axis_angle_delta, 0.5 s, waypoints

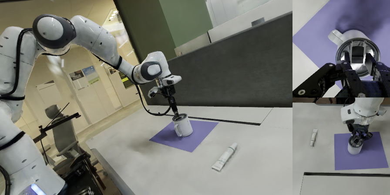R 655 -70 129, -3 -1 -100, 63 78 -2, 33. Camera 169 -671 429, 49 85 -19, 76 -53 -39

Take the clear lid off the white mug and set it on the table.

position: 0.8 -0.1 -2.4; rotation: 0.01 -0.70 0.71 2.5; gripper: 3.3
